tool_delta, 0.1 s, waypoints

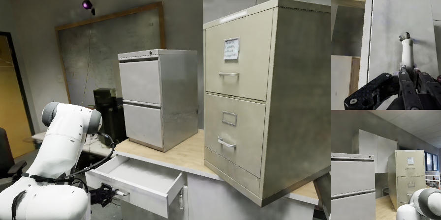R -305 677 882, 89 14 43, -8 99 -15, 13. Camera 589, -1 24 97, 100 5 0

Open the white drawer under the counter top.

R490504463498493502487
